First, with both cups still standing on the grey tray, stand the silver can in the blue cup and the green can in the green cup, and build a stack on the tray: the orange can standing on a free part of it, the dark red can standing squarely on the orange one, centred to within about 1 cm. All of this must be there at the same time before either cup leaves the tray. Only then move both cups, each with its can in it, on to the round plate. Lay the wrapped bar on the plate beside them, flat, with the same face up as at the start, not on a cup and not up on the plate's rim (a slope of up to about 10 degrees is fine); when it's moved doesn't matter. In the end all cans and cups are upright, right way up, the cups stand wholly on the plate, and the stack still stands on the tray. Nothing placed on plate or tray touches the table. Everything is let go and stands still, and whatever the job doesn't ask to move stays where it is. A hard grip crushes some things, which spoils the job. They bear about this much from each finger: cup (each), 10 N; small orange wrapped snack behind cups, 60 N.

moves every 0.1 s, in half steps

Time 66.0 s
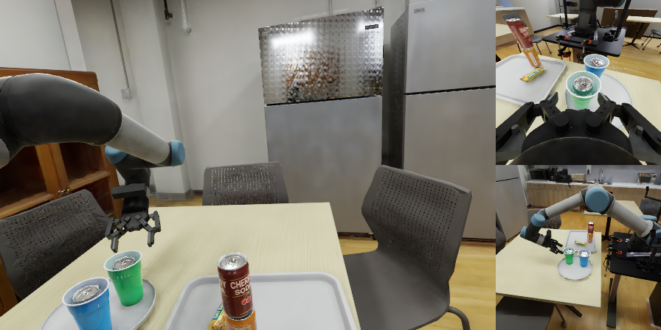C514 R410593426515559420402499481085

R545456480522444506500
R562462472524434509500
R574472464525422513500
R576478463526418517500
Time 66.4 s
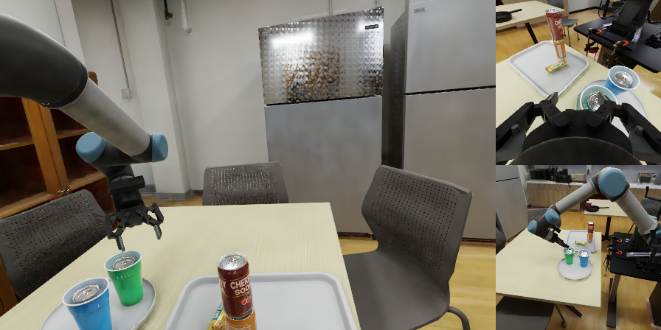C514 R421589420540571442418499442085

R574484464523414522500
R574484465522414524500
R572490466518416525500
R572492464516416525500
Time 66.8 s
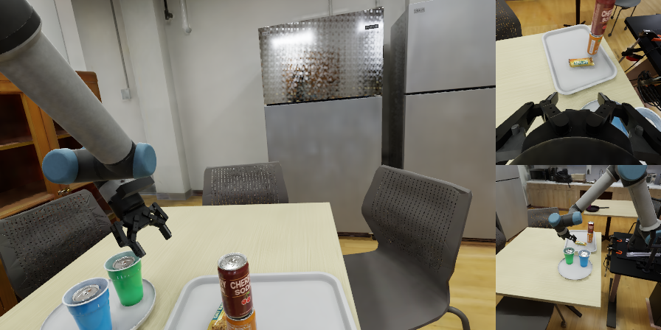C514 R434588414550583478461499408085

R572494464510416528500
R572496464506414529500
R572498462500416531500
R572500462498416529500
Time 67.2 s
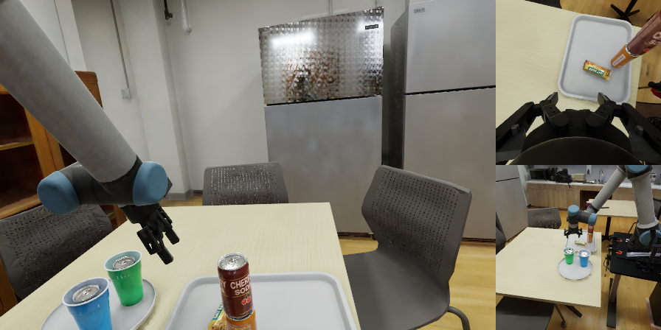C514 R446589407537593505514499401085

R573502460492416528500
R573506460489416527500
R574512455487416525500
R576518455485416524500
